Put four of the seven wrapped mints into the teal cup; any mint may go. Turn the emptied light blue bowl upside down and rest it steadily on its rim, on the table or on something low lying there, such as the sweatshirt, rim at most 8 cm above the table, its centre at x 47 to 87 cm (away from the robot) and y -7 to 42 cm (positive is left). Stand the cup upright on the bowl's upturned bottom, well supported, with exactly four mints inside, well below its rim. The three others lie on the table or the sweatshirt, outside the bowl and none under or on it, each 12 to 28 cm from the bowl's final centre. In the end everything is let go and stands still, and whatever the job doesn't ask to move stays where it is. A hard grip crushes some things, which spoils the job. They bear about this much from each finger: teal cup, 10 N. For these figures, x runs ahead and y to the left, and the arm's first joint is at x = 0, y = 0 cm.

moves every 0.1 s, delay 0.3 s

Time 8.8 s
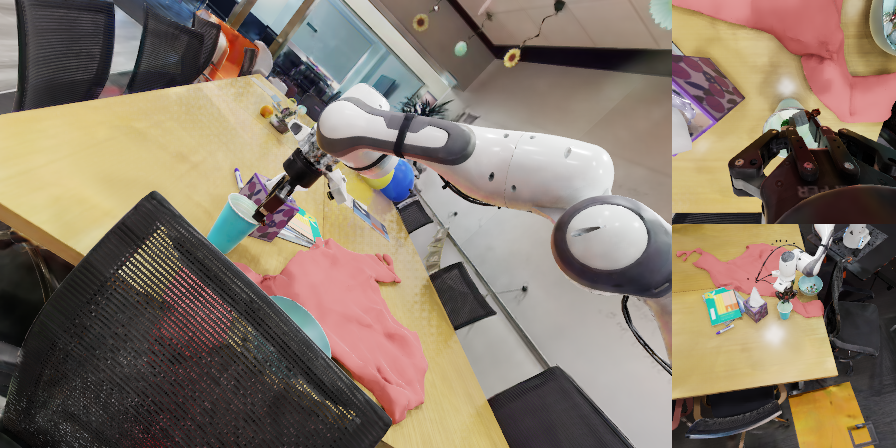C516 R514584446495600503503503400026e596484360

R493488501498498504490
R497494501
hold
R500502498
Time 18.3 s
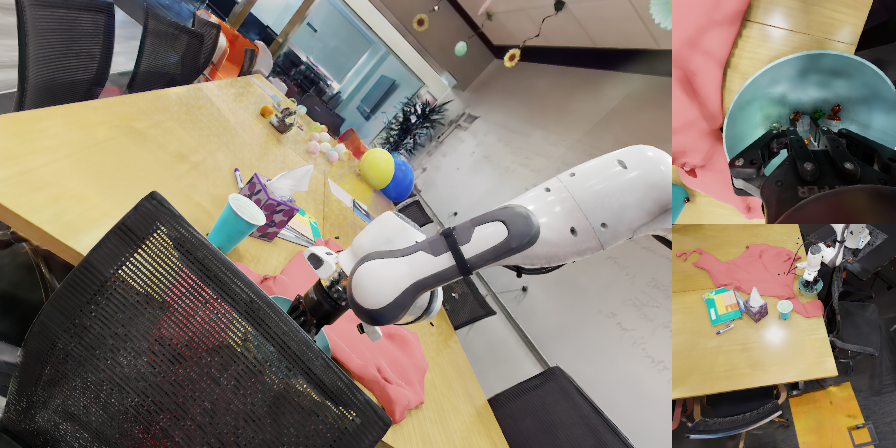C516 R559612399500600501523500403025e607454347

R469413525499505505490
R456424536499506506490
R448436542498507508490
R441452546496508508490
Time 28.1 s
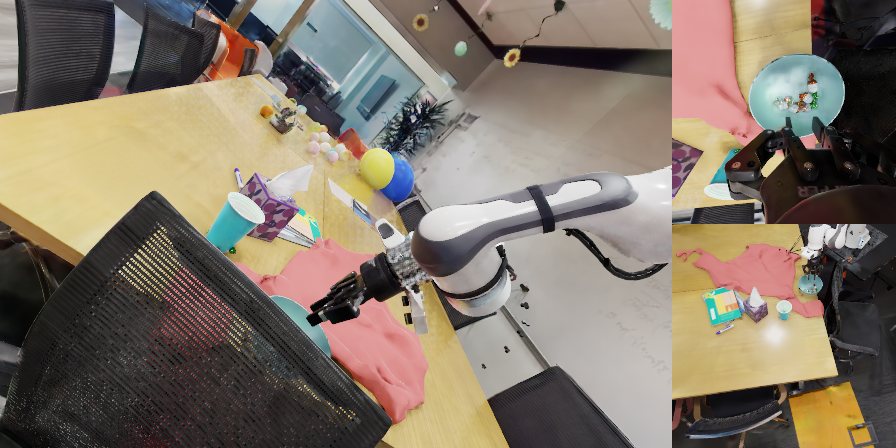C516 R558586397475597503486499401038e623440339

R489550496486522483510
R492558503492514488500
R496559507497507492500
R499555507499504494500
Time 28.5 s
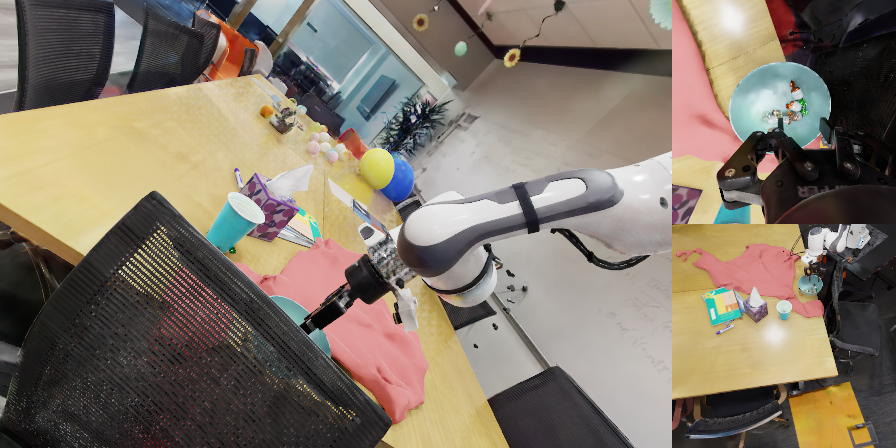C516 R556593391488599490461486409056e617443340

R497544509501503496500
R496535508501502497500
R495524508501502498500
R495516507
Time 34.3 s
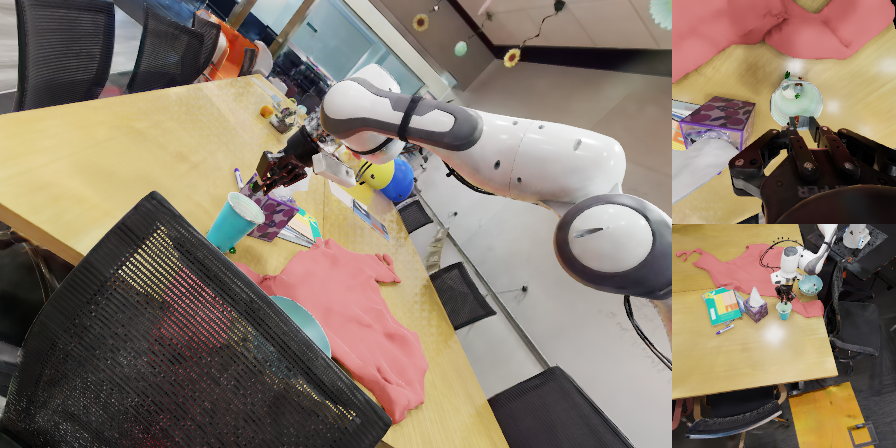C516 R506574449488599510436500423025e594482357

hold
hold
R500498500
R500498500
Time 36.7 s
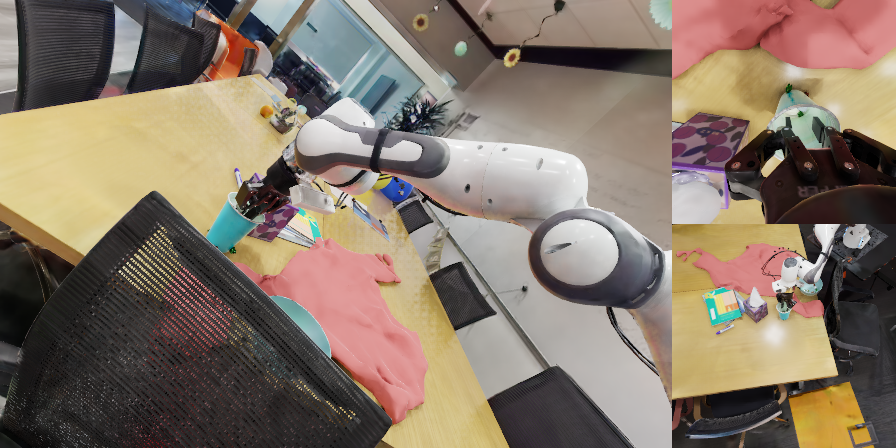C516 R506590449488599510437500423036e593487358

R561481444500509499500
R572492434500511499500
R580500428500513499500
R586508424500514499500
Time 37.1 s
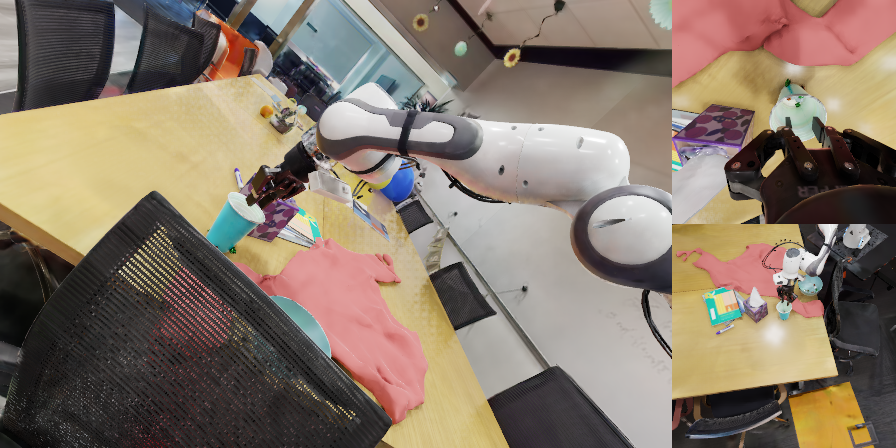C516 R511578444486598512435500424036e596473354

R588511423500515500500
R584510426501515501500
R581508429501516502500
R577506432502516502500
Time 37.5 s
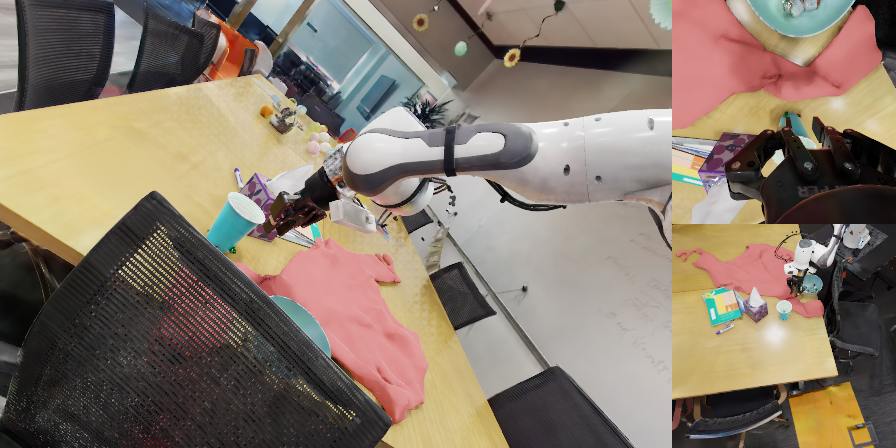C516 R529581427487598514428501430036e603455344

R575506434502516503500
R554500453501512502500
R534495471501509502500
R516491489501506502500
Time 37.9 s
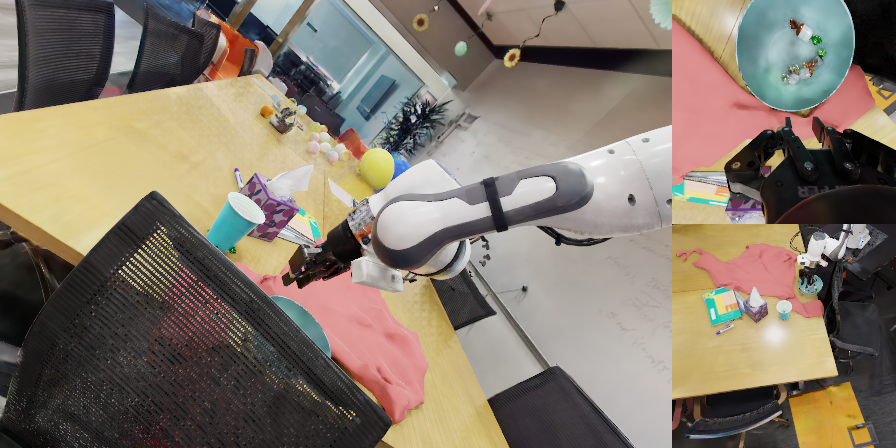C516 R549587407488598517420501439036e610445335

R507490499501505502500
R504492502501505501500
R503493503500505501500
R502495502500504501500
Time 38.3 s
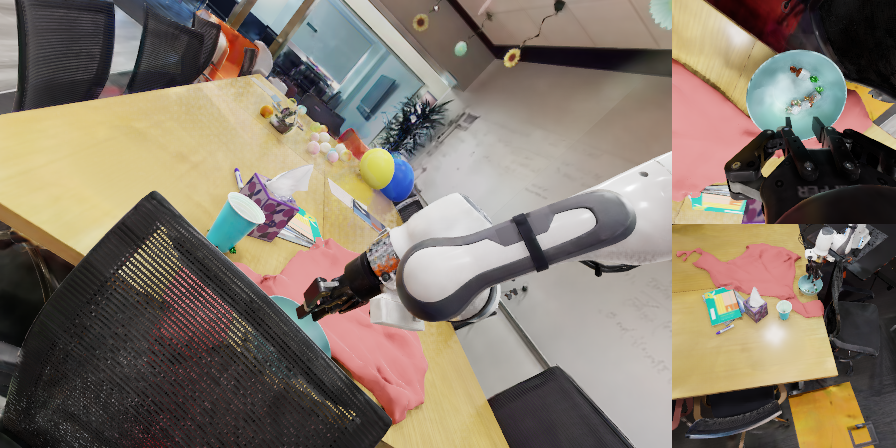C516 R557587399488598518418501442036e613440331

R501497500
R501499499
hold
hold
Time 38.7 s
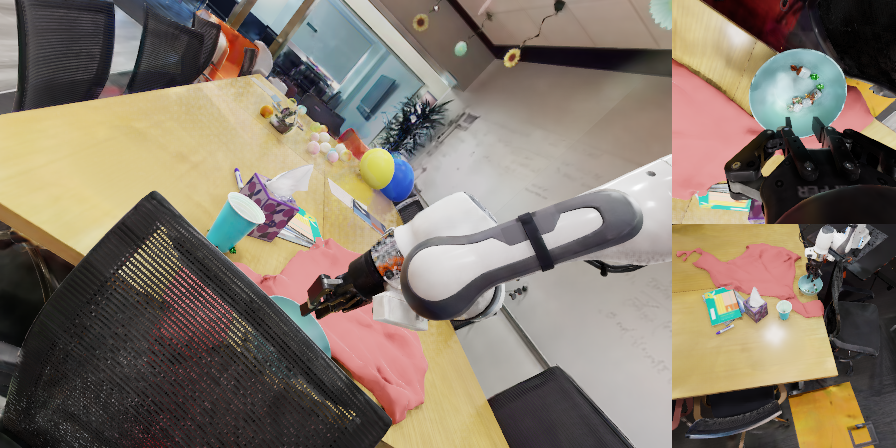C516 R558586400488597519416500445036e614440330

hold
hold
hold
R501506497491502496500
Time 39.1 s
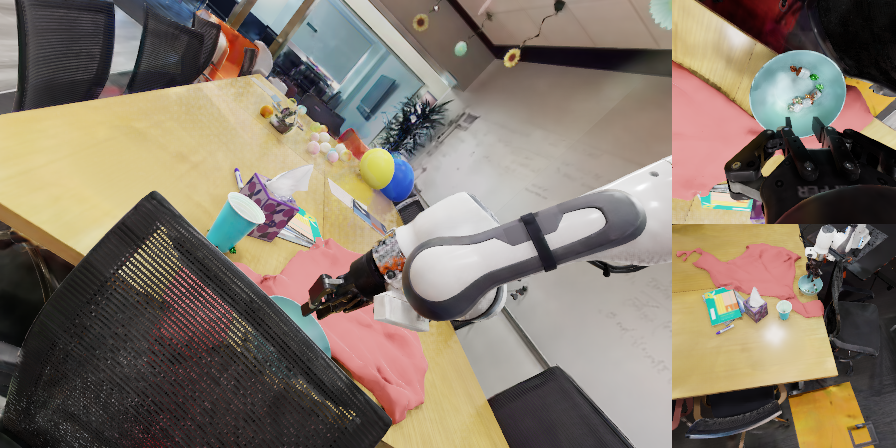C516 R558586399488597519416500446036e614439330

R502511493481505492500
R501515491473506488500
R498516494470506487500
R496521496469506487500
R495526496468506487500
R494531496467506487500
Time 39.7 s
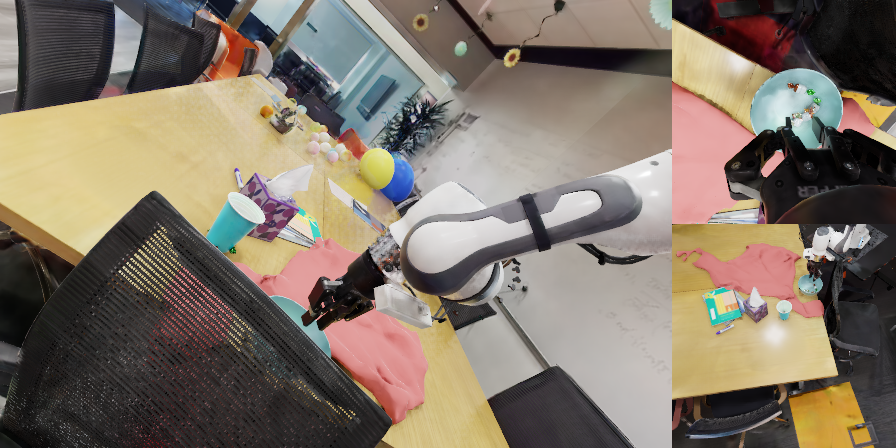C516 R561587394498600498412497453036e614441333

R493532497467506487500
R493543496476504492500
R493553495485502496500
R494554493492500499500
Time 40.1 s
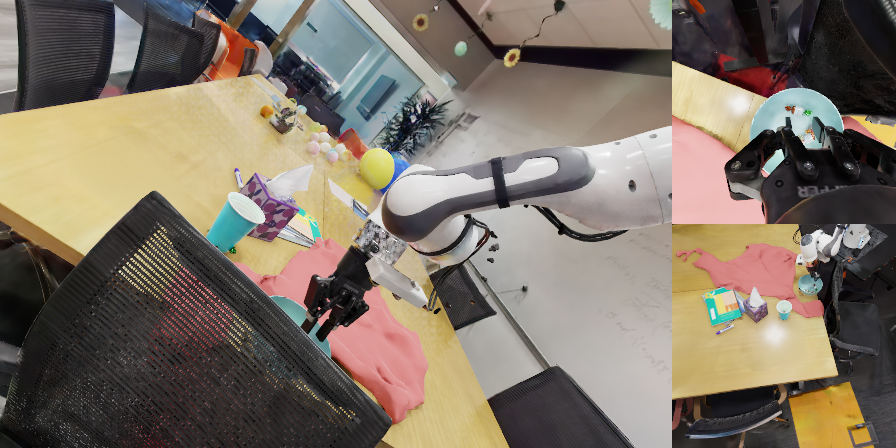C516 R563591390510594466408496462036e610448341

R495549490495499500500
R494538495497499501500
R494530498
R494521502
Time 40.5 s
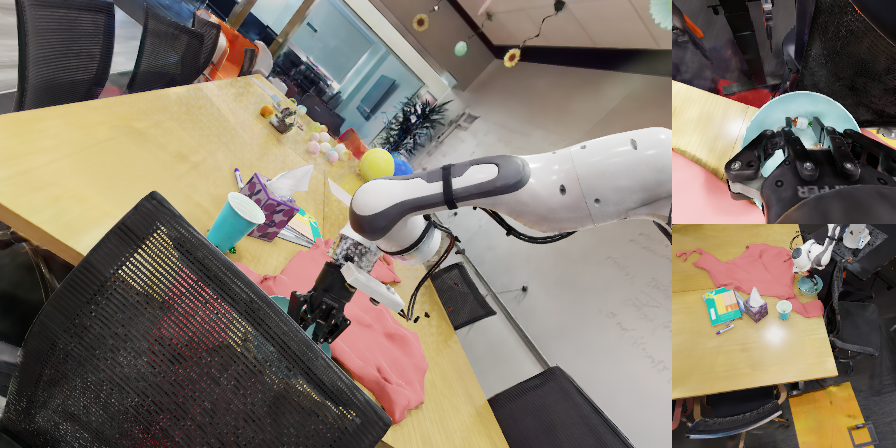C516 R563604387514588455407496465036e604458349

R493515504499499503500
R493511505499499503500
R493510505499499503500
R493510505499499503500
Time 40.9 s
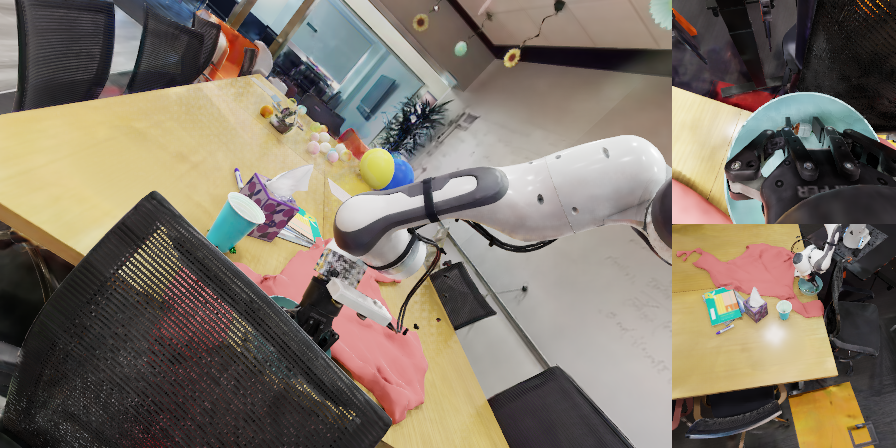C516 R563609385514588455407497464036e602461350

R494510505
R495510504499500502464
R497509502499500501464
R499506501499500501468
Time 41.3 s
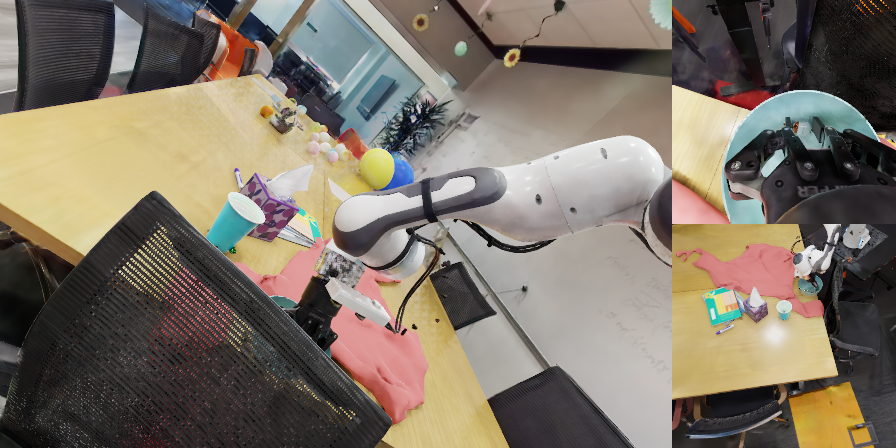C516 R562610386513588455407495464036e602462351

R499503500500500500476
R499503500500500500476
R499503500500500500476
R499503500
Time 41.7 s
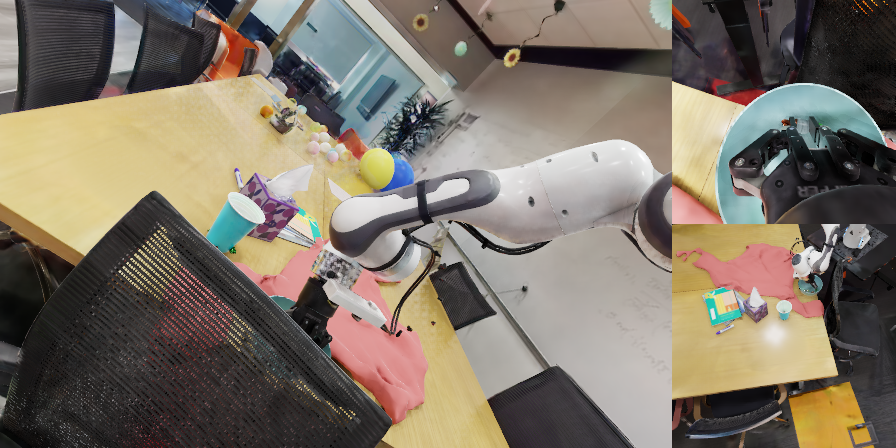C516 R561611386512588454407494464024e602463352

R500503500
R500503500
R500503500
R500503500
R500503500
R500503500
R500503500
R500503500
R499485503
R498467506
R496444511501499500490
R496424514501498500490
R487416524507491504490
R479417533513484507490
R471426538517478509490
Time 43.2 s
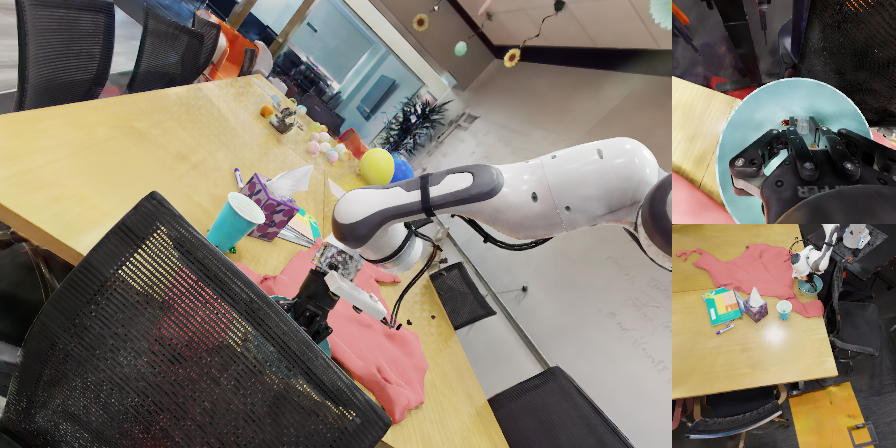C516 R558604390510589455407492464024e603461351

R466434539519475510490
R461447543520475511490
R459456546520475511490
R459467549519477510490
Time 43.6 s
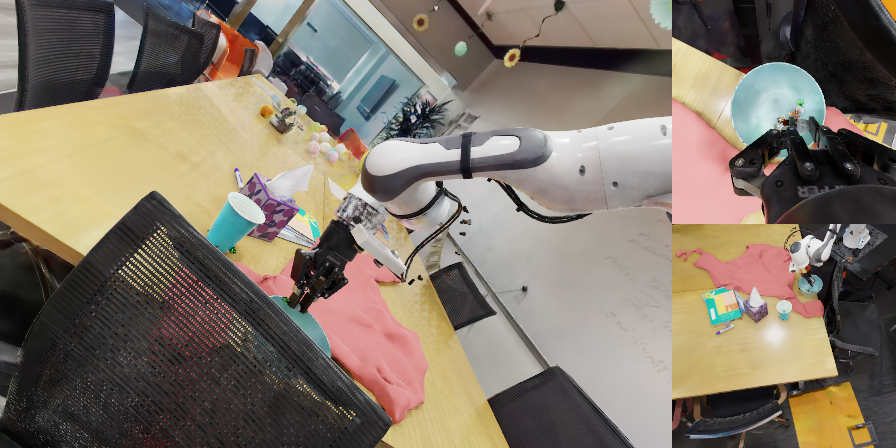C516 R547584402506595469416488447024e607454346

R458475552518478509490
R457484554517481508490
R456492555515482508490
R457498554513485506490
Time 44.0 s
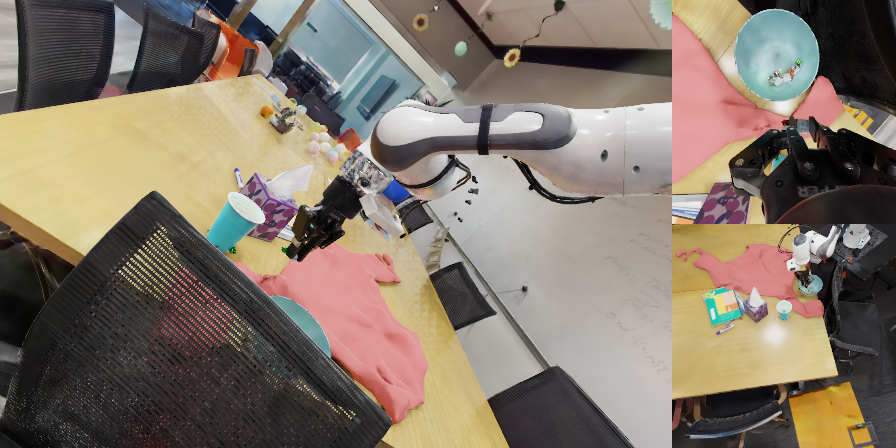C516 R533573417498599489431490428024e606453345

R459500553511487504490
R461501551509490503490
R461501549507492502490
R461501547506493501490
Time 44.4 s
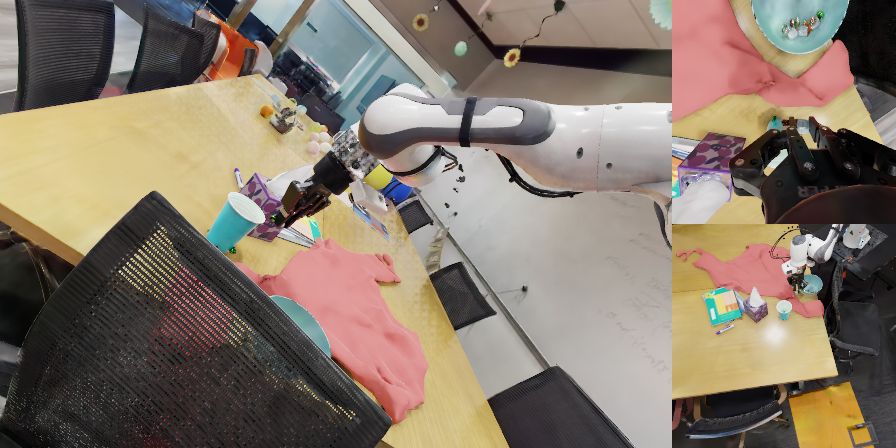C516 R521572431490599501443495418024e602460349

R462501546506494500490
R473499534504495499490
R483497523503497499490
R492494514502498498490
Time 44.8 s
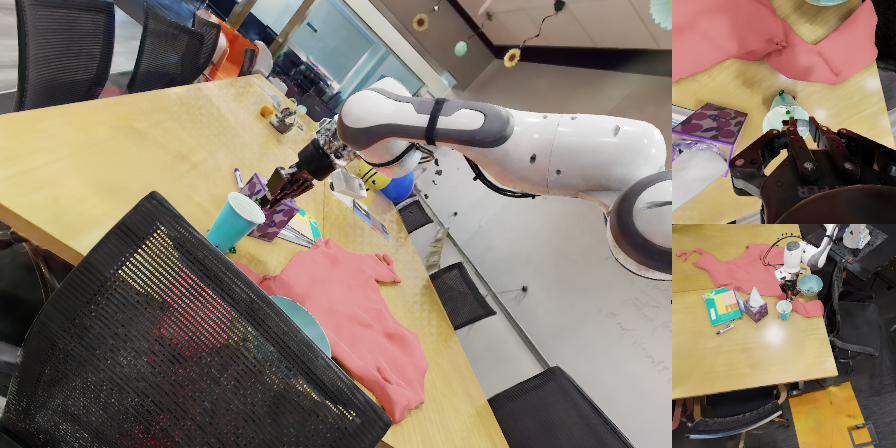C516 R510574443486599505449497414024e598473355

R497490508502498498490
R500488505502498497490
R501487503502498497490
R502489501501498497490
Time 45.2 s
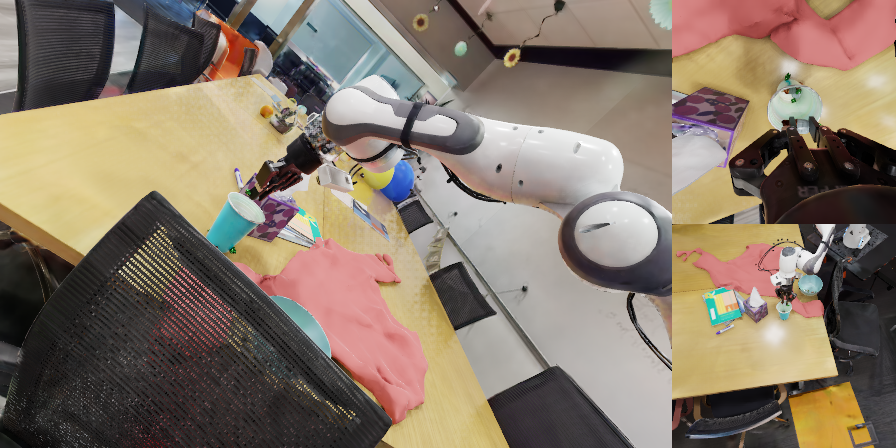C516 R506577449484599506450498414024e595482359

R502493500
R502498499
hold
R501501499
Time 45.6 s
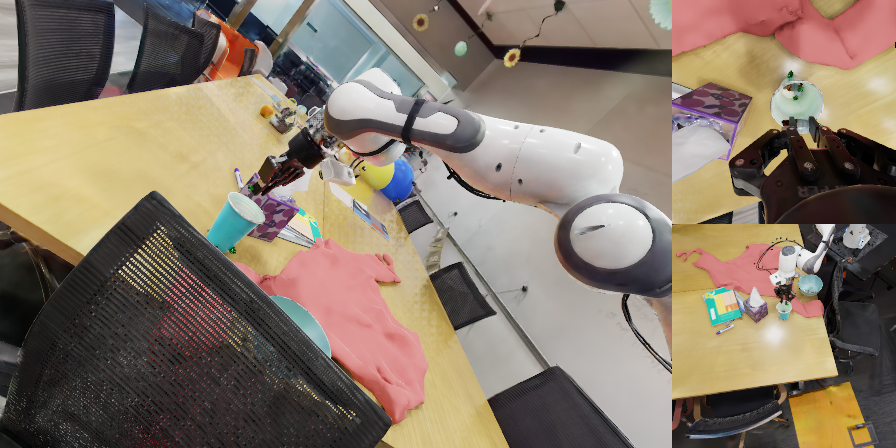C516 R506574449486599507452500412024e595483359

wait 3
R500515499
R500530499500501501490
R500540499
R499545501
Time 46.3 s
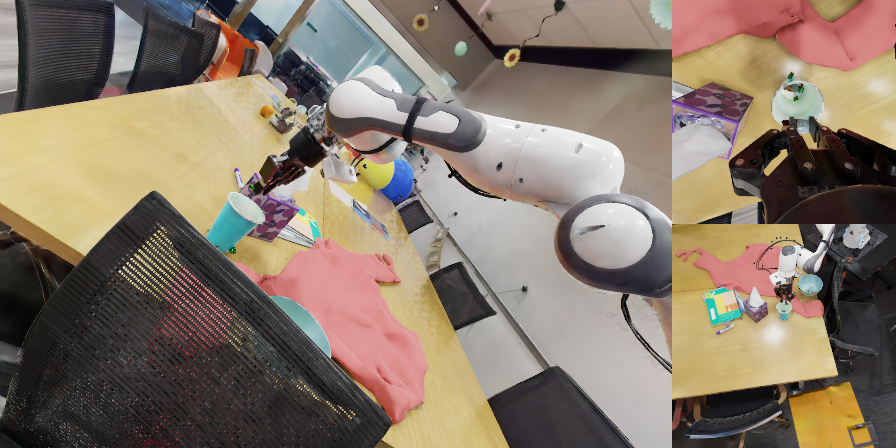C516 R506574449487599507452500412024e595484359

R498542502
R497537503
R496525504
R495516505
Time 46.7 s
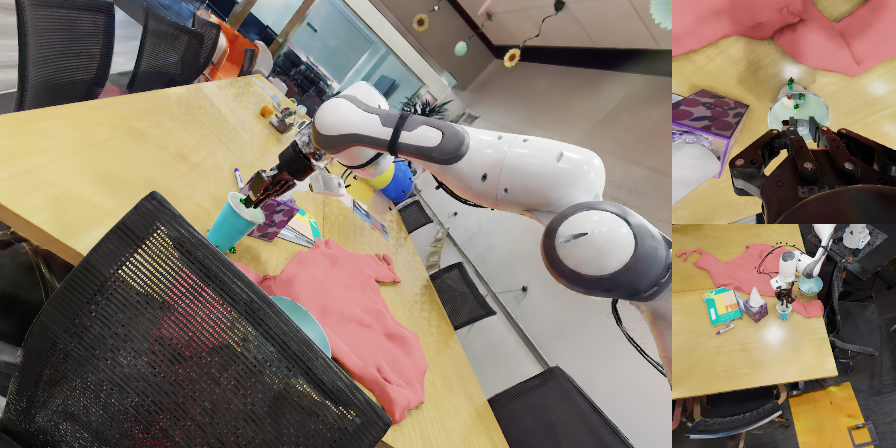C516 R507586448488599506452499412024e594488360

R494506505502501502490
R494501506502501502490
R494500506502501502514
R495501505502501502511
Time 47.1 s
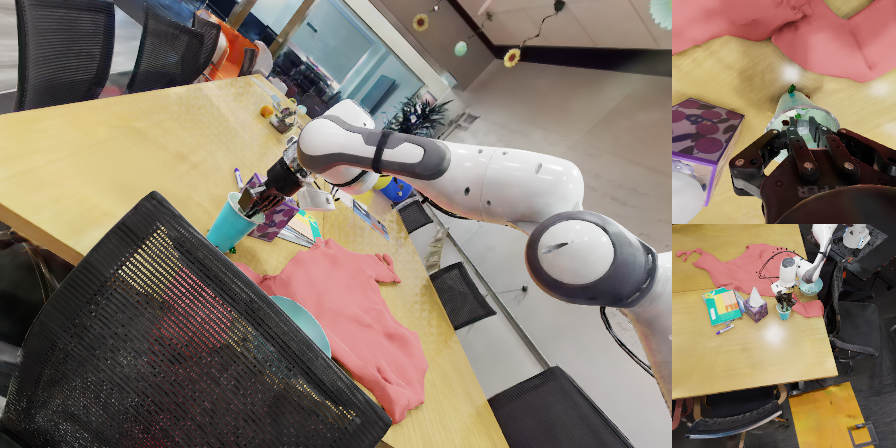C516 R508594448488599506452499413024e594492361

R495500505502501502511
R495499505
R495476505
R495455505
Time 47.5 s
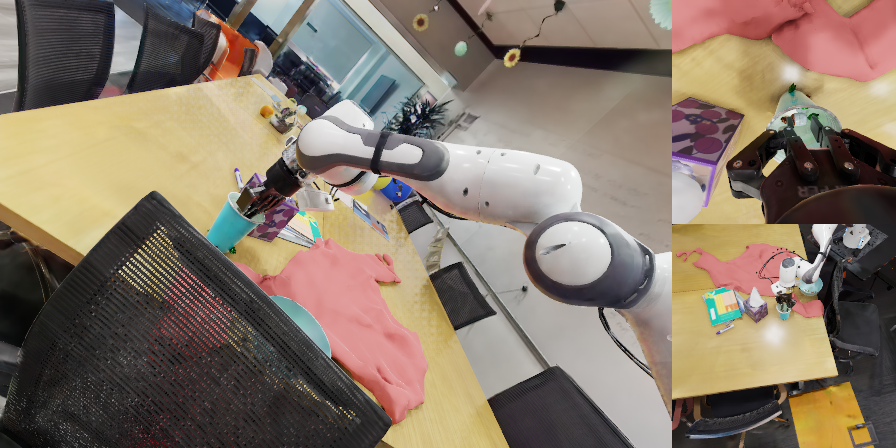C516 R507594448488599506452499413035e594492361

R511450497502498505500
R528452487502495507500
R549470474501492510500
R564486464501489512500
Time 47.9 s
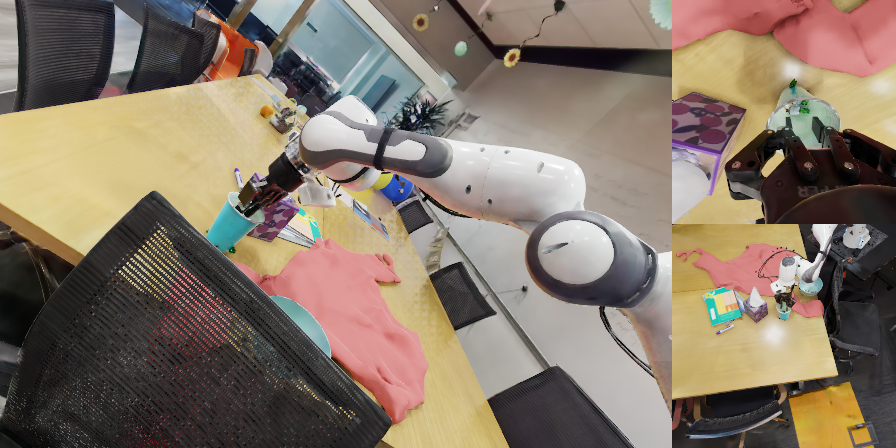C516 R506587450486599508452500413035e595488360

R574497455500488513495
R580504448500488513495
R582506446501488513494
R581502448503488513500
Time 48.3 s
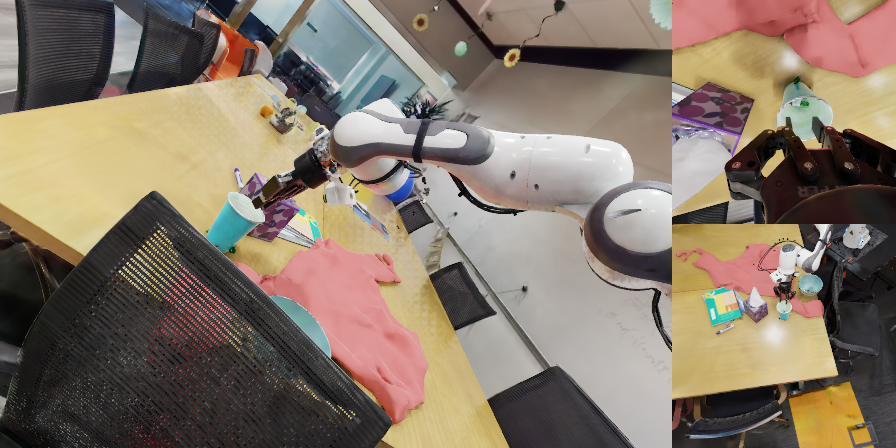C516 R515580448473596509460498409034e605472360

R580499451504489513500
R579499454505489513500
R579500457505489512500
R578503458505489511500
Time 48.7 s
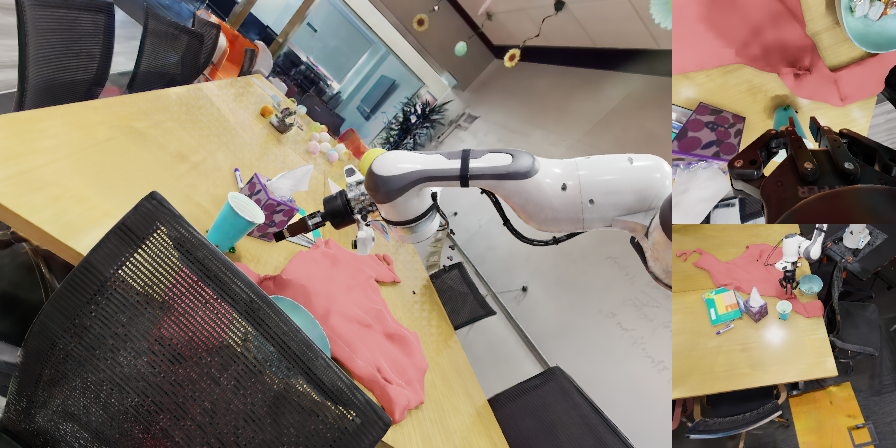C516 R533583436457590505472492404028e623459362

R577505460506489511495
R575508460506489511495
R553509469504493508500
R532509478503496504500
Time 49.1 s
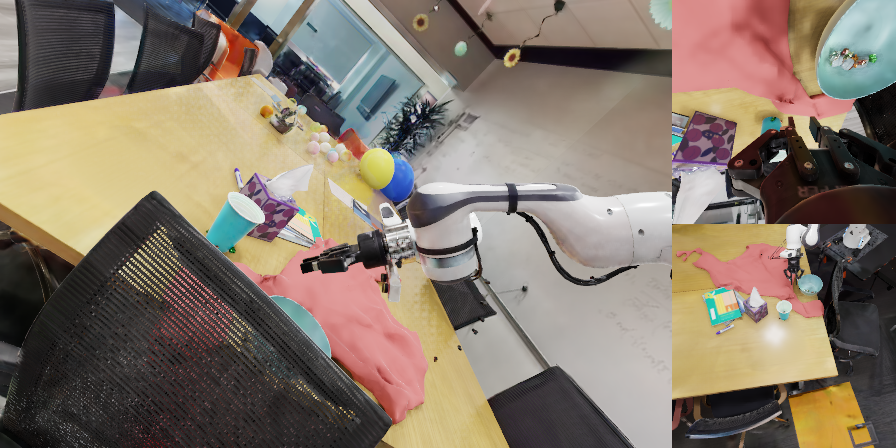C516 R553583426444583501485492401026e646455364

R512509485
R502507487
R501507489
R505508490501501497500
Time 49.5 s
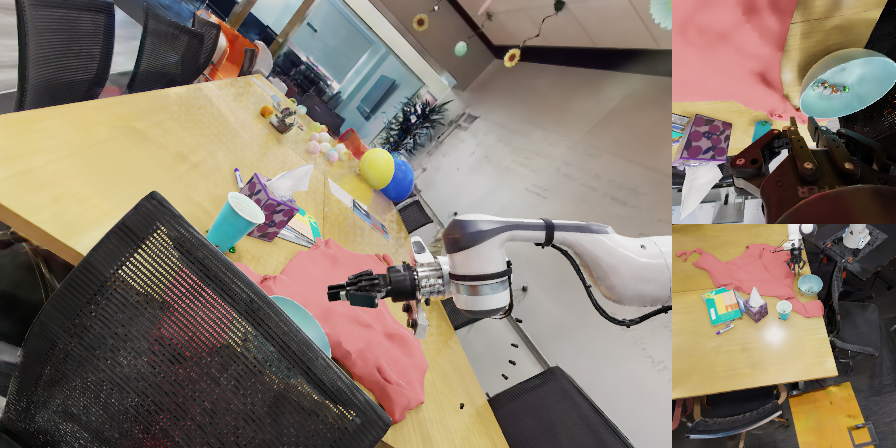C516 R566583421437578500492493401022e663455363

R507508492501501497500
R507506495
R506503499
R505501501
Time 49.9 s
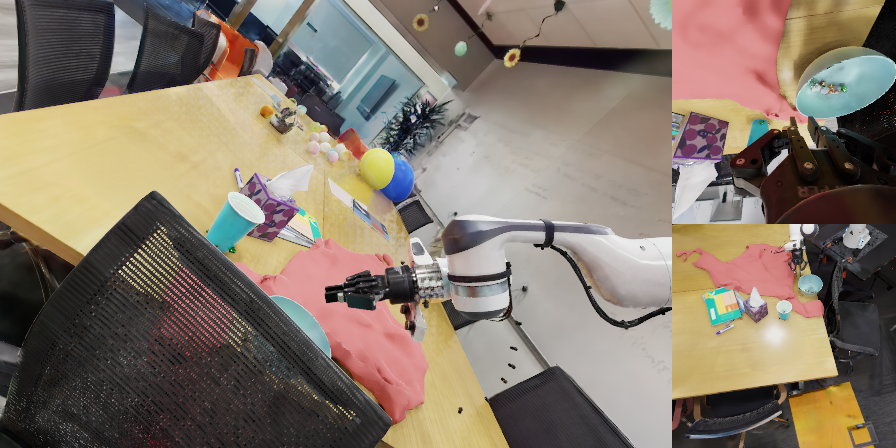C516 R564584418437578500492494400022e663455363

R504500502
R503499502
R501498501
hold
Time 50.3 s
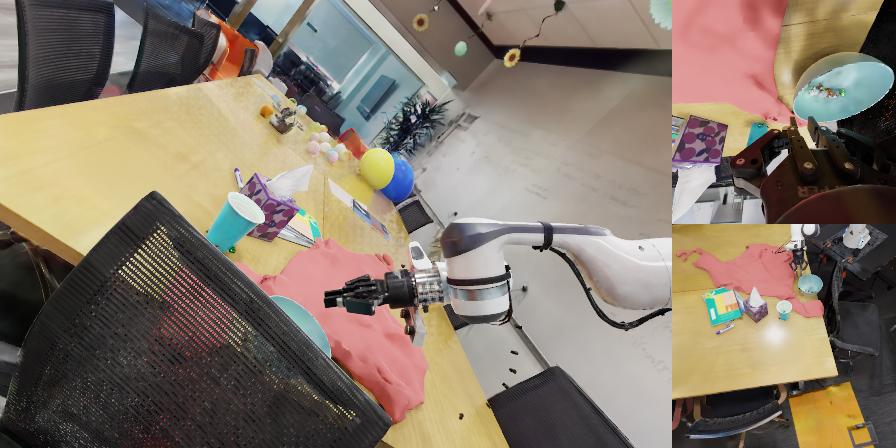C516 R566585418438578501492495400022e663455363

hold
hold
hold
hold
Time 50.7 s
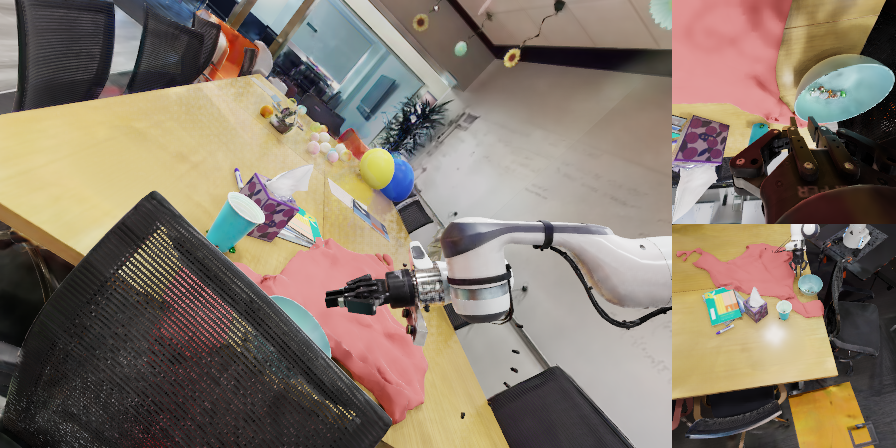C516 R566585418439579502492496400022e662454363

hold
hold
hold
hold
hold
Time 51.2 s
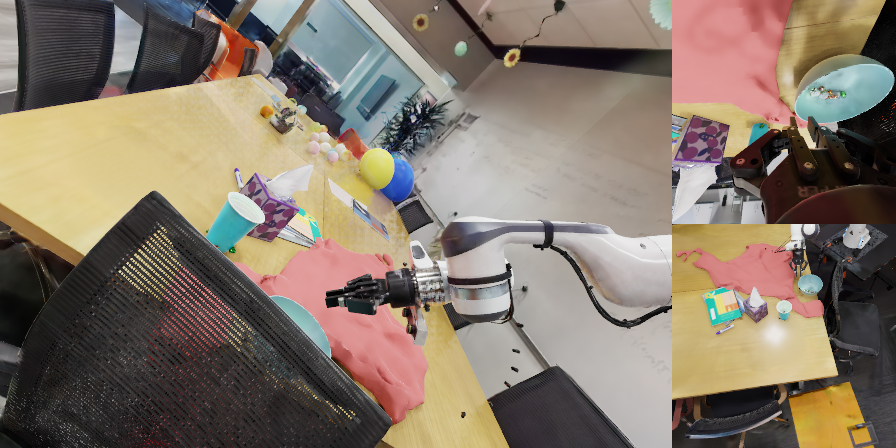C516 R566585418439579501492496400022e662454363

hold
hold
R497508501
R494517501
R491525501
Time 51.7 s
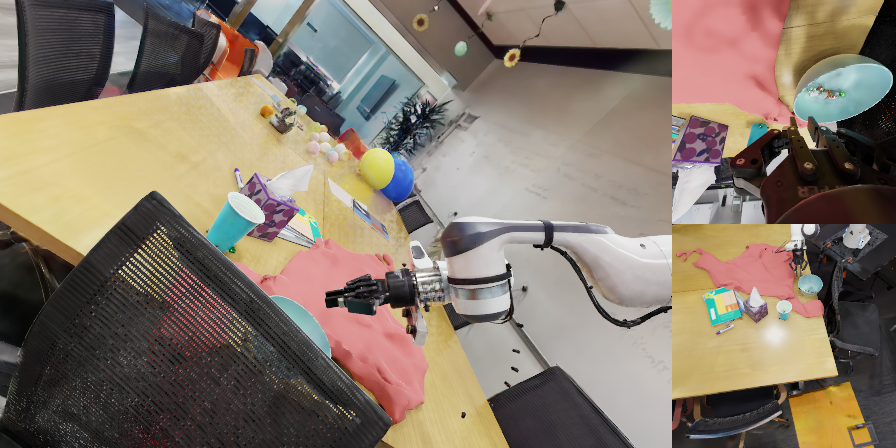C516 R566585418439579501492495400022e662454363

R487530502
R481535505
R476539507
R477535508502500502500
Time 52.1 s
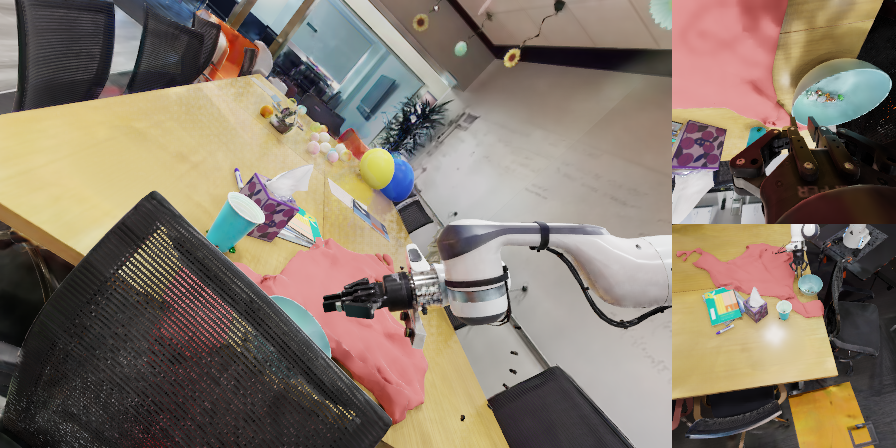C516 R566588416440580500492493401022e661456365

R479529508503500502500
R485521508503500502500
R490515507503499502500
R494512506503498502500
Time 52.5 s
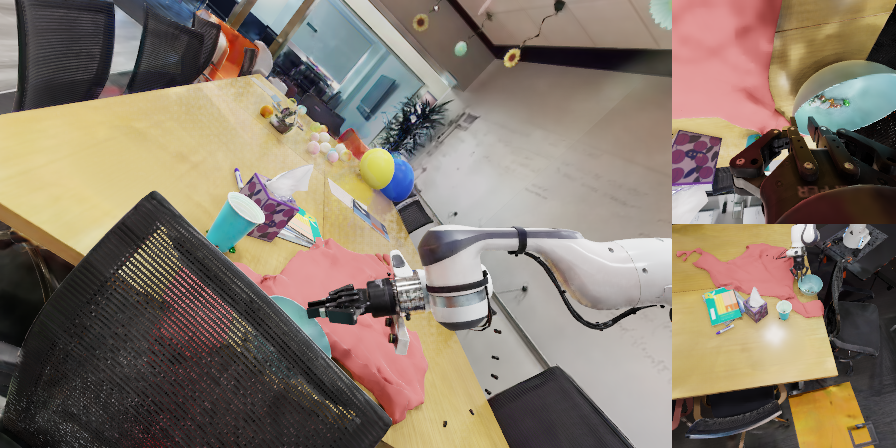C516 R561596416440580499491492401022e659462369

R495511505503498501500
R496510504503498501500
R496509504503498501500
R496509503503499501500
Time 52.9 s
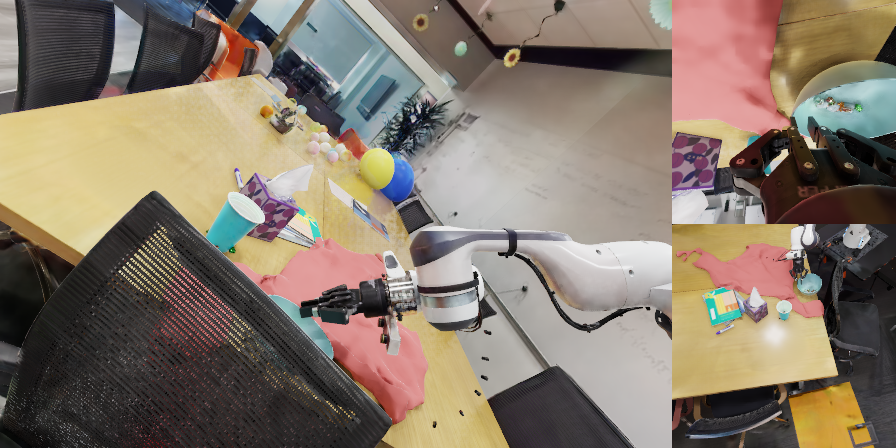C516 R560597417439579500490492401022e658465372

R496507502
R497504501
R498500501
R499497502
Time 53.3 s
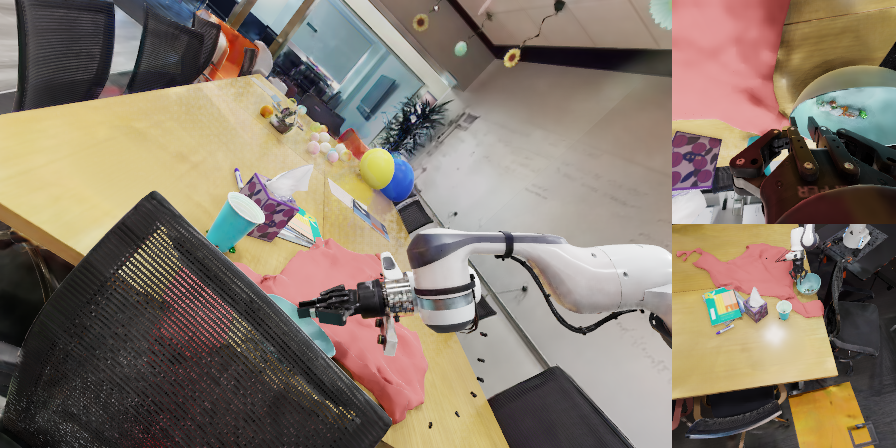C516 R559600418439579501492495401022e659467373

R500495502
R500495501
R500496500
R501497500
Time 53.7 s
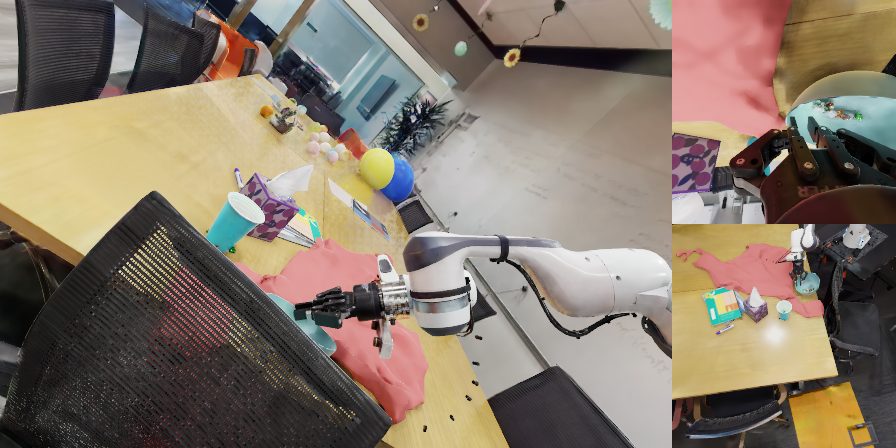C516 R559601418438579501492495400022e659469374

R502497499
R502498499
R502498499
R502498499
